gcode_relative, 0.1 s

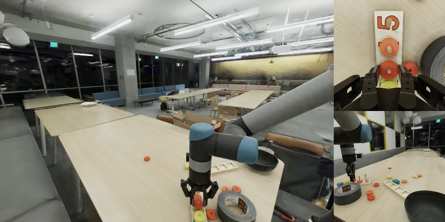R 473 129 50, -2 0 -100, -94 -33 2, 34. Camera 401 542 511, 42 -87 -26, -90 -43 -1

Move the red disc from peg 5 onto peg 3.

G91 G1 X0.0 Y0.0 Z-2.0 A0.0 B0.0 C0.0 S0.0
